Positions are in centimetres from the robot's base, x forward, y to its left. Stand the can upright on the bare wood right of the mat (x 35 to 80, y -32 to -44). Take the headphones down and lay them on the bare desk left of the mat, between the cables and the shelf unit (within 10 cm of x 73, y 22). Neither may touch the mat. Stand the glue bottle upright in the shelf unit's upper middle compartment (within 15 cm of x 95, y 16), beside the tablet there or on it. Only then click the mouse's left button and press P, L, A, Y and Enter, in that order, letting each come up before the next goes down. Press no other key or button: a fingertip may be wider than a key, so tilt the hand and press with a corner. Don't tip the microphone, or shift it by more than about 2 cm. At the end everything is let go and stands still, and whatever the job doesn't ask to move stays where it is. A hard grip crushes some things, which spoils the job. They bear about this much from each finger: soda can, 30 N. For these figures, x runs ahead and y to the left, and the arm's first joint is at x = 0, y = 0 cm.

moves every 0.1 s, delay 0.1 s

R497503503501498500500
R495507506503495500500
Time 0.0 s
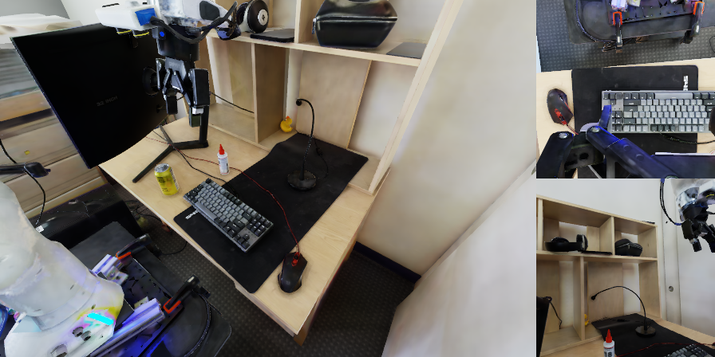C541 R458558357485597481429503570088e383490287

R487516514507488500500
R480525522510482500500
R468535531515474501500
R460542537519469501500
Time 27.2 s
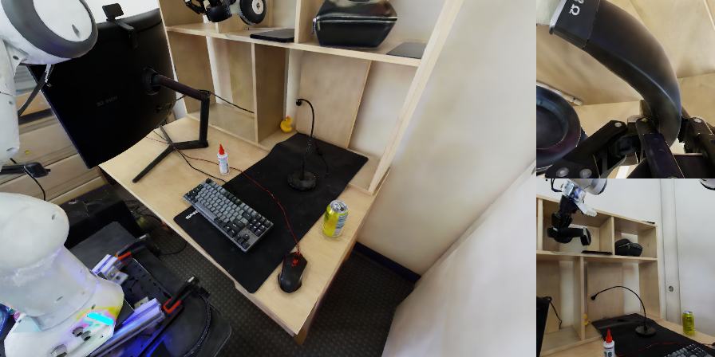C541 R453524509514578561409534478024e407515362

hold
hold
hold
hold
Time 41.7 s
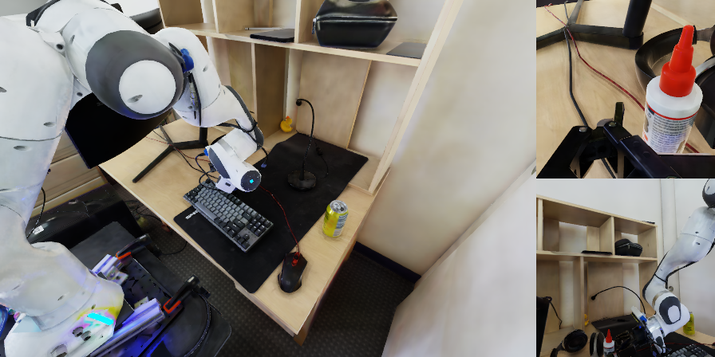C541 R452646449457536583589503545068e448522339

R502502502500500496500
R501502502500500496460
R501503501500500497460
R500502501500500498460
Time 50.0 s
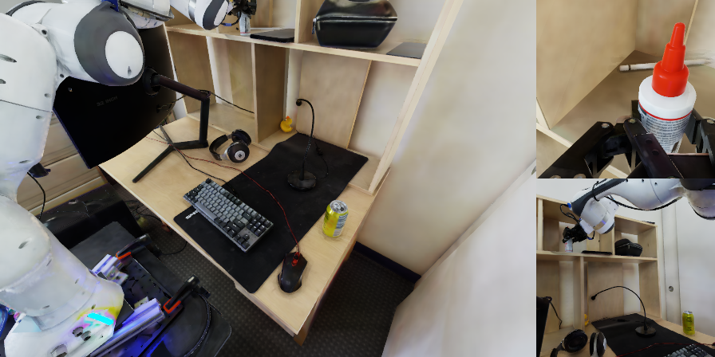C541 R483524522518539590598499481041e422522363

R506504503
R505504503
R505504502
R504504501
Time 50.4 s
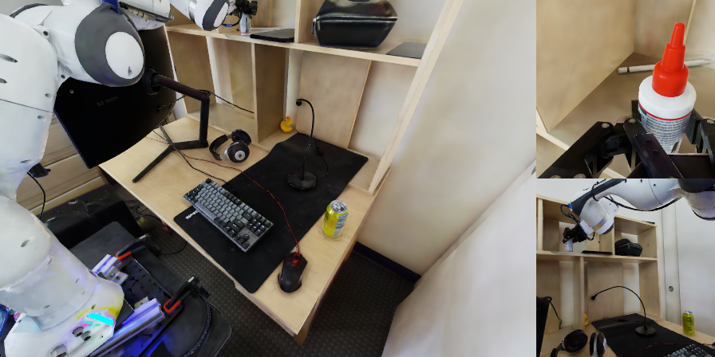C541 R484524523518538591598500481041e422523363

R503504501
R501504500
R501504500
R501504499
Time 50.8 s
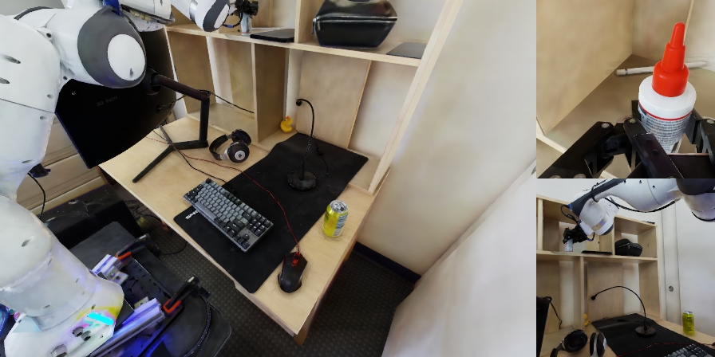C541 R484524523518537591598500481041e422524364

R501504499
R500504499499500500537
R500504499499500500537
R500504499499500500537
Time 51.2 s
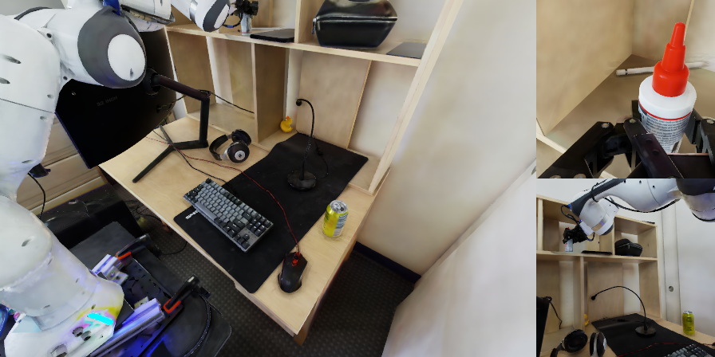C541 R485525523518537591598500481048e422524364

R499500499499500500530
R498493498500500500521
R497489497501500500512
R498490497
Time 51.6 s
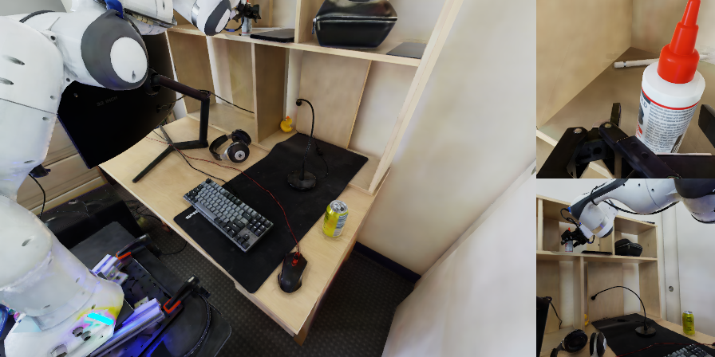C541 R485527524518538591598500481078e422525365

R498493497
R499496497
R499499498
R499501498
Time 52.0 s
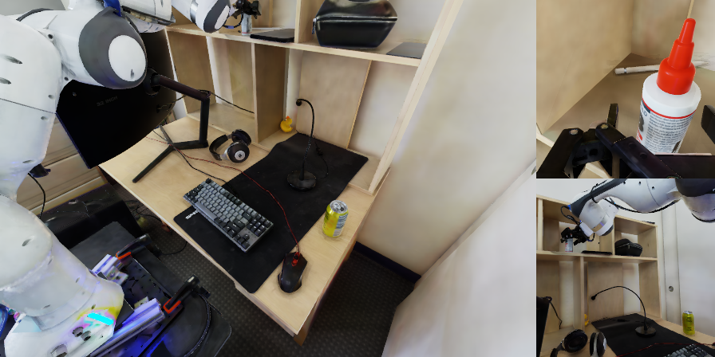C541 R485525523518537591598499481078e422524364

R499503499
R499503499
R499503499
R499501495
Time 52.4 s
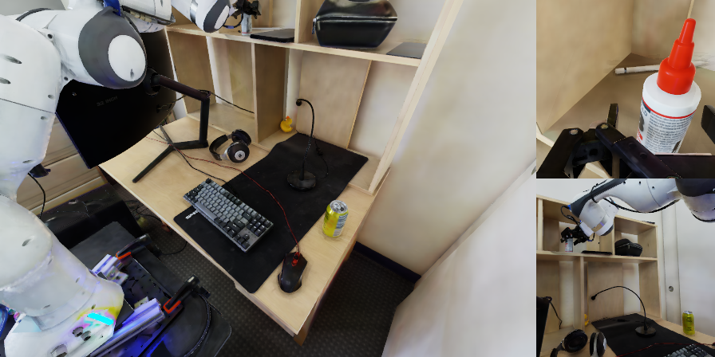C541 R485525523518537591598499481078e422524364

R498500492
R497497481
R495495471
R491493452
